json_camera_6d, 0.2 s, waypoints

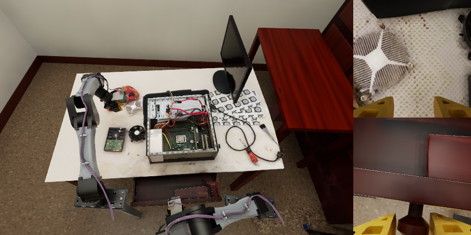R -8 458 961, -14 -14 98, 98 -18 11, 25. L -318 -62 1093, 53 46 72, -2 85 -53, 30. Camera 1003, 0 -52 -85
{"right": {"position": [-0.008, 0.458, 0.961], "rotation": [-0.156, -0.974, -0.162, 0.978, -0.175, 0.113], "gripper": 0.025}, "left": {"position": [-0.318, -0.062, 1.093], "rotation": [0.850, -0.264, -0.457, -0.020, 0.849, -0.528], "gripper": 0.030}}

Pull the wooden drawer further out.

{"right": {"position": [-0.007, 0.481, 0.947], "rotation": [-0.198, -0.968, -0.153, 0.968, -0.217, 0.123], "gripper": 0.020}, "left": {"position": [-0.317, -0.059, 1.094], "rotation": [0.850, -0.269, -0.453, -0.017, 0.845, -0.535], "gripper": 0.030}}
